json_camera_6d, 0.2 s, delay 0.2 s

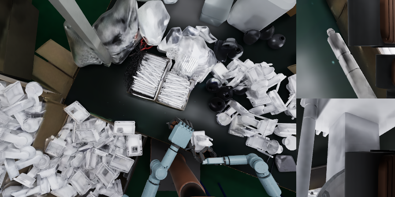R 340 305 1022, -8 -82 56, 98 3 19, 68, tips -73 -65 114, -93 -149 119, -65 -153 116, -14 -81 61, 5 -92 53. L 182 158 932, -31 -14 94, 21 -98 -7, 6, tips -68 87 94, -69 106 103, -42 103 94, -12 82 61, 8 92 54. Camera 1082, 0 -7 -100
{"right": {"position": [0.340, 0.305, 1.022], "rotation": [0.170, -0.569, -0.804, 0.982, 0.030, 0.186], "gripper": 0.068, "thumb": [-0.073, -0.065, 0.114], "index": [-0.093, -0.149, 0.119], "middle": [-0.065, -0.153, 0.116], "ring": [-0.014, -0.081, 0.061], "little": [0.005, -0.092, 0.053]}, "left": {"position": [0.182, 0.158, 0.932], "rotation": [-0.926, -0.173, -0.334, 0.209, -0.975, -0.073], "gripper": 0.006, "thumb": [-0.068, 0.087, 0.094], "index": [-0.069, 0.106, 0.103], "middle": [-0.042, 0.103, 0.094], "ring": [-0.012, 0.082, 0.061], "little": [0.008, 0.092, 0.054]}}

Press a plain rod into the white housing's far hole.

{"right": {"position": [0.341, 0.305, 1.022], "rotation": [0.170, -0.569, -0.804, 0.982, 0.030, 0.186], "gripper": 0.066, "thumb": [-0.073, -0.065, 0.114], "index": [-0.093, -0.150, 0.119], "middle": [-0.065, -0.153, 0.116], "ring": [-0.014, -0.081, 0.062], "little": [0.005, -0.092, 0.053]}, "left": {"position": [0.185, 0.190, 0.904], "rotation": [-0.891, -0.451, -0.039, 0.447, -0.891, 0.081], "gripper": 0.004, "thumb": [-0.068, 0.086, 0.094], "index": [-0.069, 0.107, 0.104], "middle": [-0.042, 0.103, 0.094], "ring": [-0.012, 0.082, 0.061], "little": [0.008, 0.092, 0.054]}}
